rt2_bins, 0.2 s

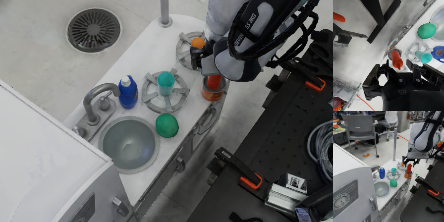R 513 -88 123, 0 0 -100, 71 70 0, 64. Camera 277 413 1077, 25 -31 -92, -78 -62 0

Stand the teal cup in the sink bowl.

0 125 129 141 128 128 128 67
